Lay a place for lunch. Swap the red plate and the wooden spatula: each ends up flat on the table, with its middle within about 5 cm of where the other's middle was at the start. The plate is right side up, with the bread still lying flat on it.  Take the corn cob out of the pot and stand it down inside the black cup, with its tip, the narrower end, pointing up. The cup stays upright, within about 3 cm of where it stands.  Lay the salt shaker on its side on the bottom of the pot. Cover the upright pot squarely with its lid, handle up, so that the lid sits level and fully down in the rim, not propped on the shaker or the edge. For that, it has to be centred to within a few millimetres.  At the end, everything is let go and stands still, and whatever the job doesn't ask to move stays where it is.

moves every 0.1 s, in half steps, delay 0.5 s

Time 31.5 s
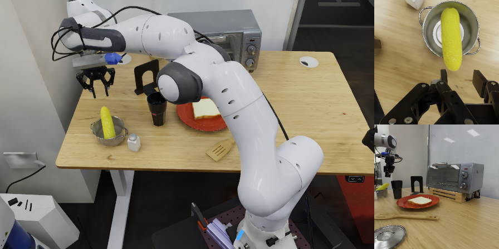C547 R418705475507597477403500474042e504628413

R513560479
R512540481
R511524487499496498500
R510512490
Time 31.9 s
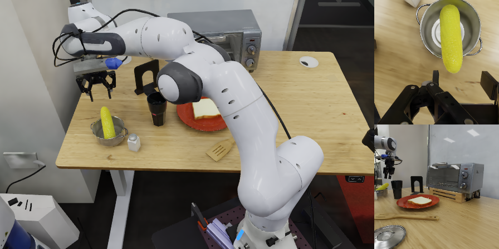C547 R417711474506597477403500474062e504628413

R507506492
R504502495
R502498496
R502496499
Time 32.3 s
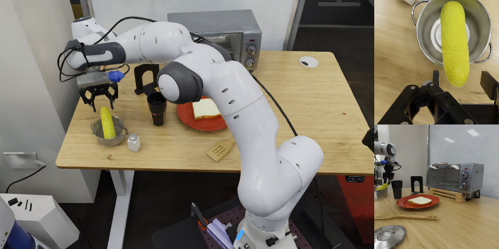C547 R418722472507597477404500474062e504628413

R502496499
R502496499
R502496499
hold
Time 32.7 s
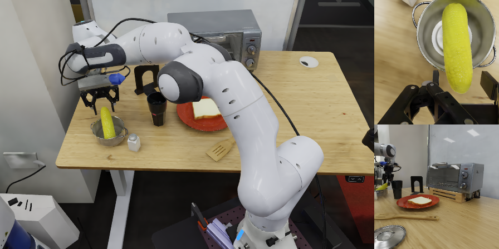C547 R419724471507597477404501474062e504627413

hold
hold
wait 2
R500500500500500500460
R500500500500500500460
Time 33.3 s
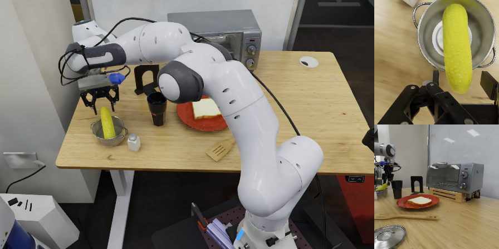C547 R419723471507597477404501472062e505627412

R500500500500500500460
R500500500500500500460
R500500500500500500462
R500500500500500500472
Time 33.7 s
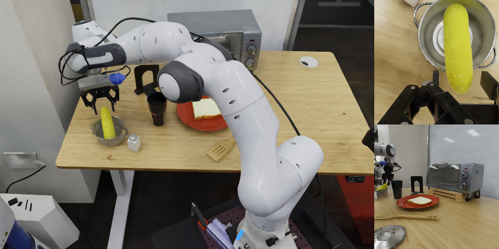C547 R419723471507597477404501472061e505627412

R500500500501500502473
R500500500501500502473
R500500500500500500473
hold
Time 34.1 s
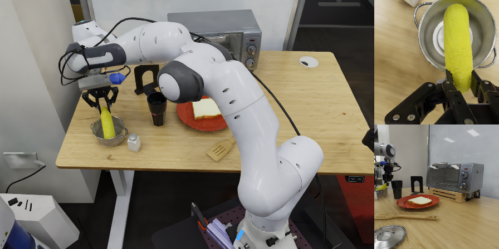C547 R419723471507597477404501472028e505627412

hold
hold
hold
R499480505
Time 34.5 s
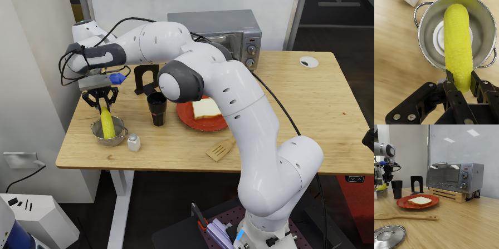C547 R419723471507597477404501472027e505626412

R496460509
R496428516
R496402521
R506376522510506497490
R513362523520510495490
R534348515541522490490
R552338502555530487490
R576346491565536488490
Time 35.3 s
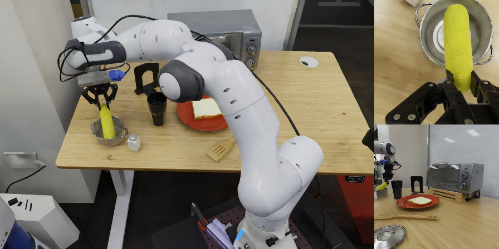C547 R419718472507597478404500472027e505625412

R594356483571538491490
R625392481572538497490
R648426481573538502490
R674468480572536505490
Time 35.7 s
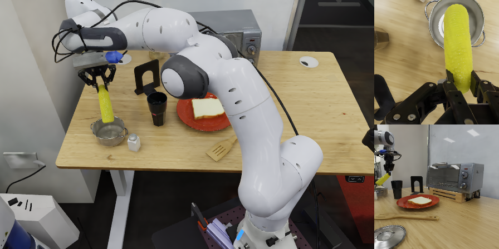C547 R421694478508599494403507479027e509615405

R686498478571534510490
R672514474563526512490
R654520471557520515490
R615516471543514514490
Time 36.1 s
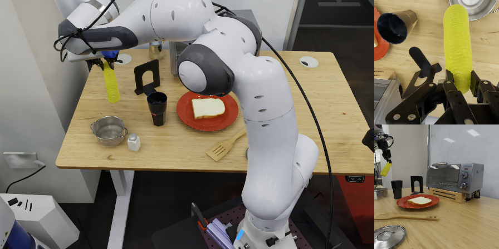C547 R434673480515594531401515501027e521596389

R583508475533510513490
R546500483519506512490
R518494492510504510490
R502492499505502509490
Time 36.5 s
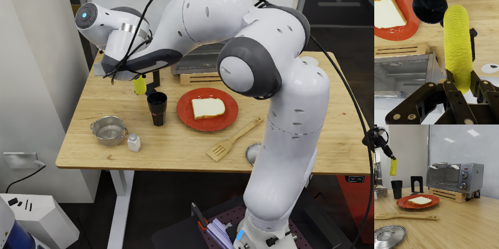C547 R457671482521579557403511520027e536586377

R494492506504502507490
R492494507503502505490
R492496507
R492496507
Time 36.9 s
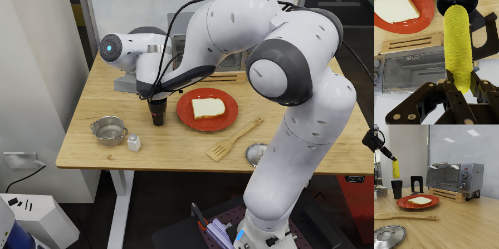C547 R470674478521570568403504526027e547582370

R494496506
R493496504
R495498503
R494498501
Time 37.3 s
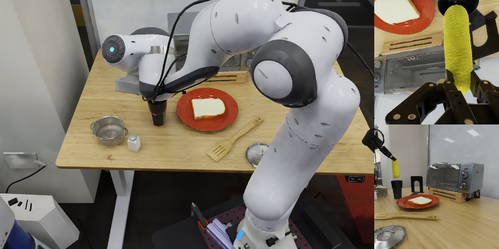C547 R471673477520570569404502526027e548582369

R495498503
R498498504
hold
hold
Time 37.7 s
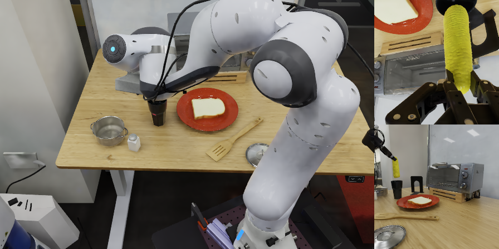C547 R471673478519569569404500527027e548582369

hold
hold
hold
hold
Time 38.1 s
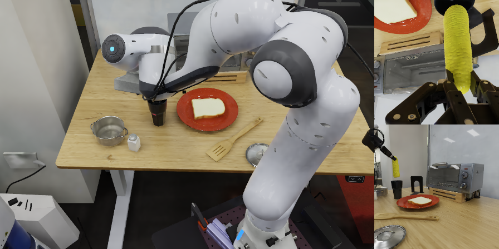C547 R470672478519569570404500527027e548582369

hold
hold
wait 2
R501518497
R501538497497500499490
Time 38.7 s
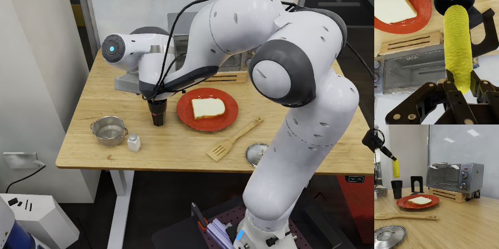C547 R470673478519569569404500527027e548582370

R500566496
R499588494496500500490
R498602492494500501490
R497606490492500502490
R498598492492500502490
R498590492493500504490
R499576494496498505490
